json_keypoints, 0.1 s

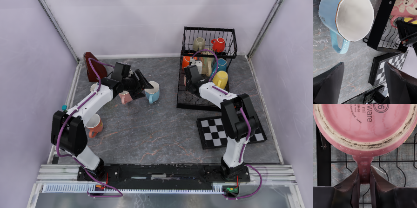R 456 -169 85, 72 -8 -69, -10 -100 1, 14. L 372 71 174, 49 -50 -72, 25 -71 66, 64. Camera -154 -20 965, 49 5 -87, 1 -100 -5
{"right": {"points": [369.3, -160.1, 168.0, 457.2, -152.4, 85.0, 453.8, -186.5, 85.3]}, "left": {"points": [312.8, 130.7, 259.7, 382.2, 41.6, 201.4, 361.1, 100.8, 146.1]}}

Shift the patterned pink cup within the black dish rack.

{"right": {"points": [369.3, -152.4, 158.9, 457.4, -148.8, 76.9, 455.9, -168.7, 76.9]}, "left": {"points": [275.6, 147.8, 295.8, 338.5, 37.6, 284.4, 328.8, 73.0, 207.6]}}
